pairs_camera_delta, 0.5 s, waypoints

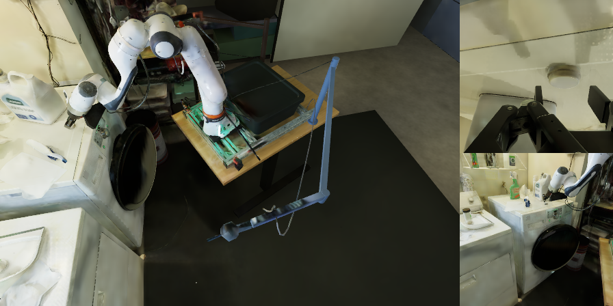R -797 -157 1272, -64 31 70, -16 84 -51, 54. Camera 965, 0 -60 -80

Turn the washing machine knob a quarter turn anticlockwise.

position x=+70 y=-34 z=-12 rotation rx=+22.7 ry=-5.4 rz=-7.0 grip=+6
